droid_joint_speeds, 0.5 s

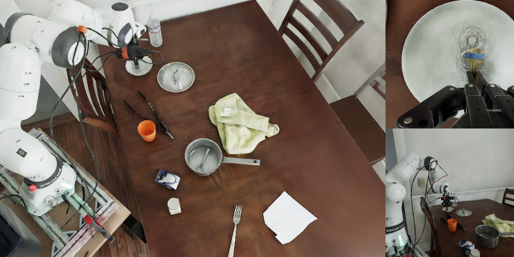R joints 10 44 9 -98 -10 143 -22, 636 206 28, 1 0 -100, -72 69 -1, 8. Camera 109 -629 1123, 34 30 -89, 64 -76 0

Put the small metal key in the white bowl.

[0.00, 0.01, 0.00, 0.01, 0.00, 0.00, 0.00, 0.75]
